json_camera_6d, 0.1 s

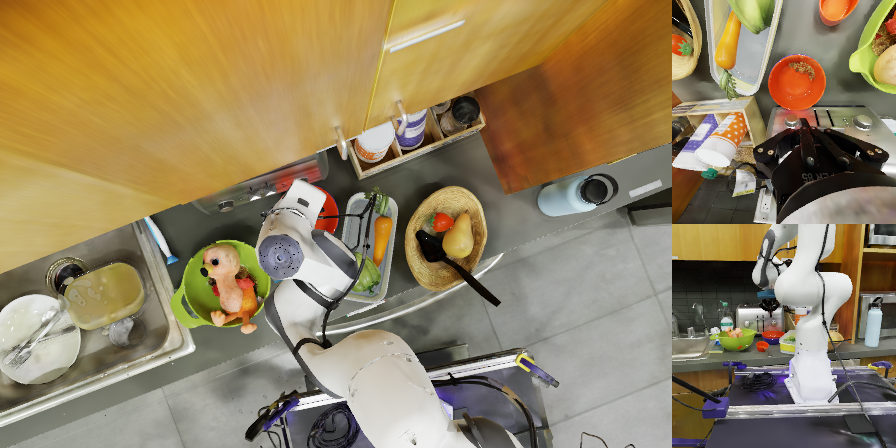R -84 -44 1285, 0 -29 96, -97 24 8, 0. Camera 1446, 0 -4 -100
{"arm": {"position": [-0.084, -0.044, 1.285], "rotation": [0.250, 0.926, 0.283, -0.968, 0.238, 0.077], "gripper": 0.000}}

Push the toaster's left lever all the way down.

{"arm": {"position": [-0.125, -0.052, 1.276], "rotation": [0.259, 0.923, 0.283, -0.966, 0.240, 0.102], "gripper": 0.000}}
